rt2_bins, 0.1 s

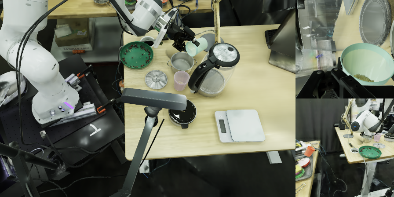R 651 -176 125, 35 -89 -30, -11 28 -95, 73. Camera 108 -578 836, 26 38 -89, 83 -55 1

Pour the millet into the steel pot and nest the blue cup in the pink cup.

0 126 128 128 133 117 124 162
